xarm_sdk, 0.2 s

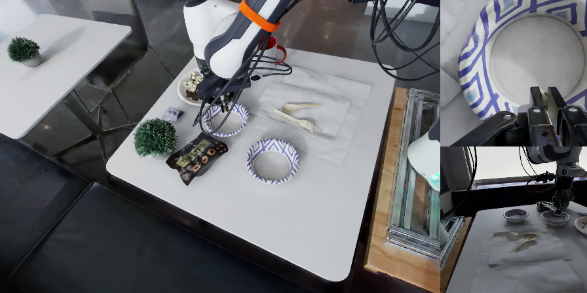R 592 41 65, -3 -1 -100, 80 60 -3, 10. Camera 273 516 669, 36 -45 -82, -89 -43 -15
arm.set_servo_cartesian([591.5, 40.6, 65.3, -178.3, -0.9, 127.1])
arm.set_gripper_position(100)

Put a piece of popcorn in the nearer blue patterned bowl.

arm.set_servo_cartesian([583.6, 53.1, 49.7, -179.9, -0.2, 127.6])
arm.set_gripper_position(107)
